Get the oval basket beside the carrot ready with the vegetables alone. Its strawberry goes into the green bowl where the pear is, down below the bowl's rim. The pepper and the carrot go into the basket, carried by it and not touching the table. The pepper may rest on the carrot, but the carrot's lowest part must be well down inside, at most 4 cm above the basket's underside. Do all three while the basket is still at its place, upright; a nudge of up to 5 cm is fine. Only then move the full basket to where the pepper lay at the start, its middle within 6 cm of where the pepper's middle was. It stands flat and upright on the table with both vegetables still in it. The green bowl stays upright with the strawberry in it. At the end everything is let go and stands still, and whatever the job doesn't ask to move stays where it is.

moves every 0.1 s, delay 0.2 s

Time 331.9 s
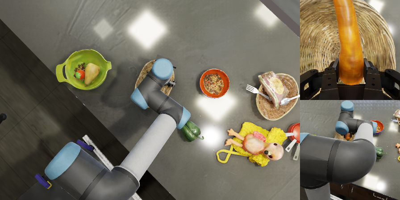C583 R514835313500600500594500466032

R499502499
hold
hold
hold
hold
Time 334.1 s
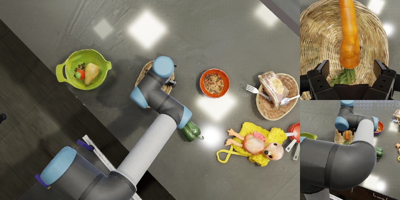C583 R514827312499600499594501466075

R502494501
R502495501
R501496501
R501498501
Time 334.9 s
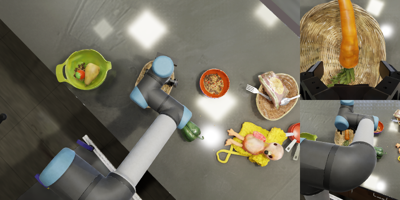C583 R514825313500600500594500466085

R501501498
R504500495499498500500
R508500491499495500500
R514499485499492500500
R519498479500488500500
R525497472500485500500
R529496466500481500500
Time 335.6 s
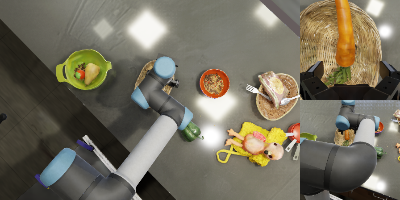C583 R516825311500600500595500469085

R532496460500479500500
R534495455500476501500
R535495451500474501500
R536495448500473501500
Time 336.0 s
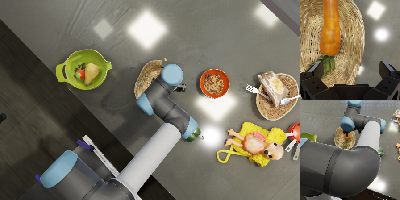C583 R523823303500600500599500483085

R535496445500471500500
R534496443500471500500
R532497442500470500500
R529497442500471500500
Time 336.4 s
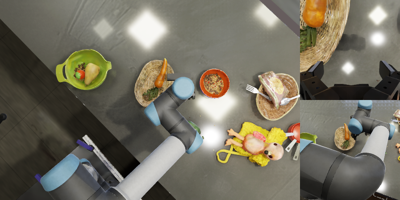C583 R532822291500600500600500506085

R527497442500471500500
R524498444500472500500
R521498446499473500500
R517499450499475501500
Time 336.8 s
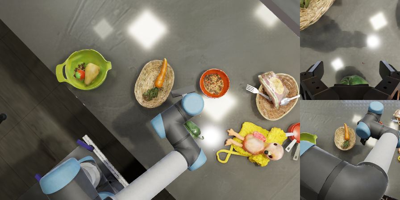C583 R540821278500600500595500530085

R514499454499477501500
R511500459500480501500
R509500465500483501500
R506501472500486500500
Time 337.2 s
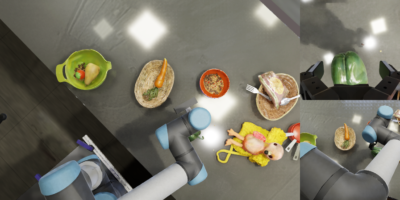C583 R545820266500600500587500550085

R503501480500490500500
R501502487500494500500
R500502493500496500500
R500502496
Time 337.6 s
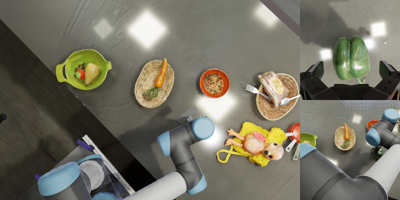C583 R547820258500600500580500560085

R499501498
R499501499
hold
hold
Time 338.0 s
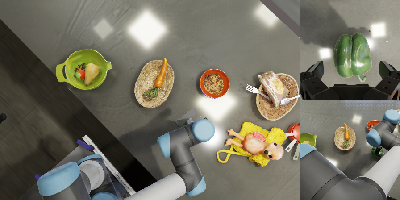C583 R547820257500600500579500562085

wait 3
R500506501
R500511502500498500500
R500512502
R500515503
R500516503
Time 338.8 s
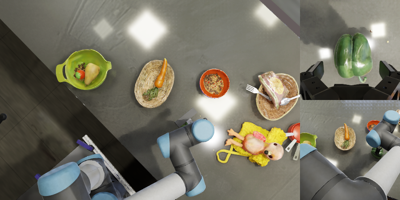C583 R547821257500600500578500562085

R500516503500498501500
R500516502
R499516501
R499516501
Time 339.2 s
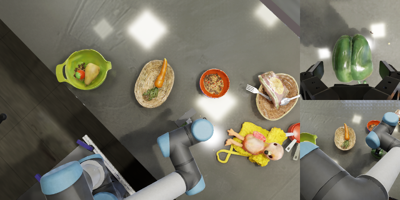C583 R547824257500600500577500563085

R499514501
R499513501
R499512501
R499512501
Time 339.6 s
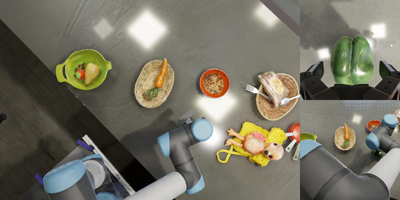C583 R547827258500600500577500564085

R499511501
R500511501
R500509501
R500509501
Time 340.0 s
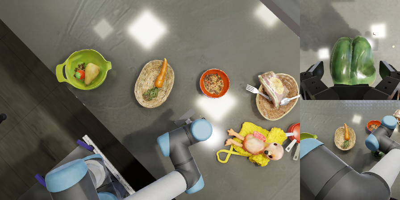C583 R547830258500600500577500564085

R499508501
R499508501
R499507501
R499507501
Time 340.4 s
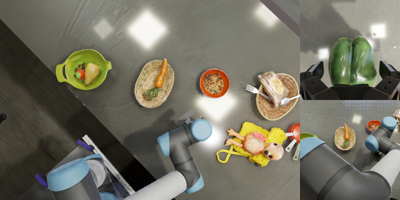C583 R547831258500600500577500564085

R499506501
R499506501
R499506501
R499506501
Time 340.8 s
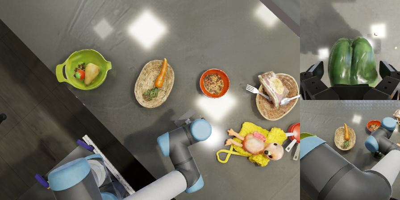C583 R547833258500600500577500564085

R499506501
R499506501
R499505501
R499505501
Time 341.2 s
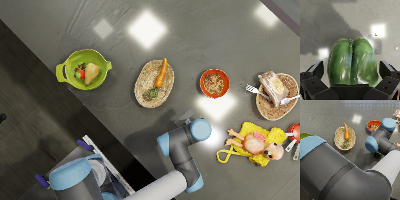C583 R547833258500600500577500564085

R499504501
R499504501
R499503501500500500460
R499502501500500500460
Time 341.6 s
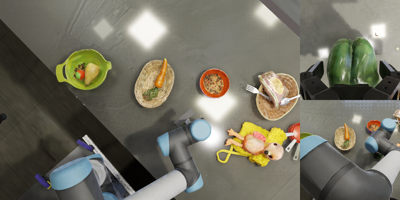C583 R547834258500600500577500564085

R499501501500500500460
hold
R500500500500500500460
R499498499500500501460
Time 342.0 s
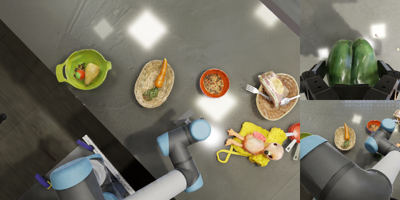C583 R547835258500600500577500564074

R499498499500500500460
R499498499500500500460
R499498499
R499498499
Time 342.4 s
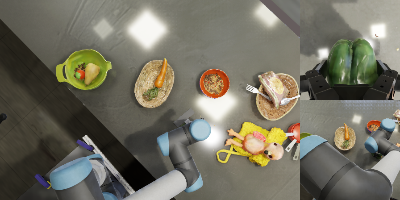C583 R547834258500600500577500564070

R500498499
R500498499
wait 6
R500494500
R500488500
R500483500
R501479500
R501476501
R501475501
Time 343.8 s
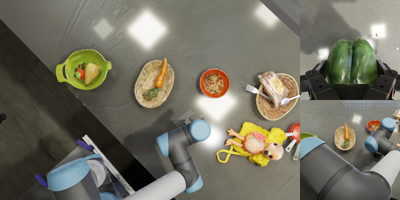C583 R546832257500600500577500564070

R501475501
R501476501
R501482501
R501488501
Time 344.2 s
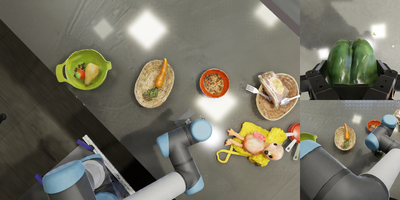C583 R546826257500600500577500564070

R501492501
R501496501
R501497501
R501498501
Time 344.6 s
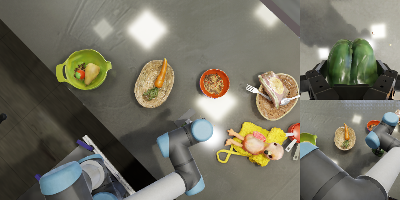C583 R546823257500600500577500564070

R501498501
hold
hold
hold
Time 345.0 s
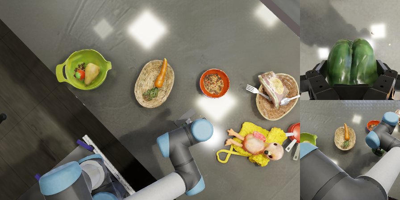C583 R547823257500600500577500564070

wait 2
R499500501
R498500506500502501490
R495499512500505501490
R491497521500508501490
R487497529500512500490
R482495538500515500490
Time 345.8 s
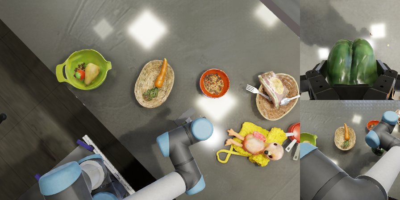C583 R546822259500600500578500563070

R478495545500518500490
R473494551500521500490
R468493556500523501490
R463493560499525501490
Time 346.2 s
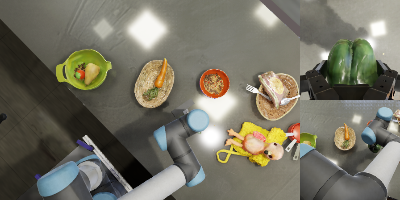C583 R542821267500600500585499553070

R458492562499527501490
R453492563499528501490
R449492563500528500490
R447493561500528500490
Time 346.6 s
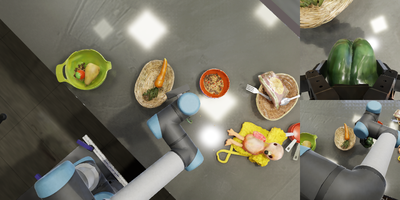C583 R534818281500600500594500535070

R445493559500527500490
R445494555500526500490
R445494550500524501490
R448495545500522501490
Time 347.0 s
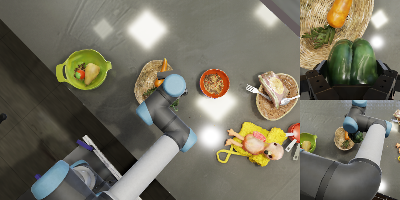C583 R522816296500600500599500512070

R452496539500520501490
R457497533499517501490
R465498526499514500490
R474499519499510500490
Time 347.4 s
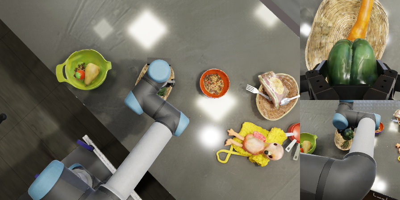C583 R509814307500600500600500493070

R483500512500506500490
R491501506500504500490
R495502503
R498502501
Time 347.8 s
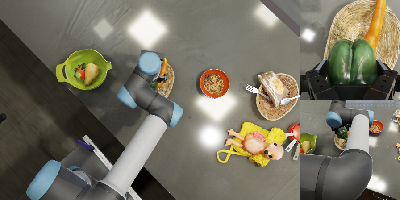C583 R502813313500600500599500484070

R499502501
R500502501
R500502500
hold
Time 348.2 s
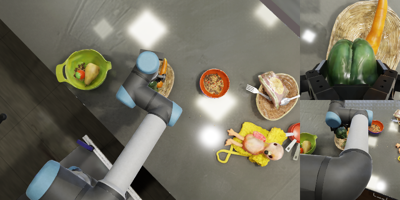C583 R501813313500600500598500482070

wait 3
R500507500
R500512500
R500512500
R500514500
R500515499
